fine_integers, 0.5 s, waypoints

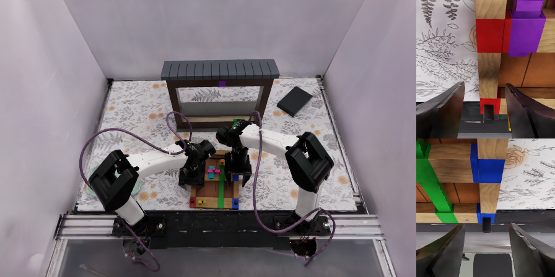R 152 -66 65, -25 3 -97, -5 -100 -1, 47. L 146 107 39, 6 1 -100, -6 -100 -2, 45. Camera -179 23 949, 51 2 -86, 0 -100 -2
15169,-6629,6462,-30947,754,3941,4698,14555,10654,3905,-31251,879,-962,4461

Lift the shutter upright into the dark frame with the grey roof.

15089,-6710,6492,-31032,793,4015,4734,14899,10334,2323,-31379,793,-1073,4494
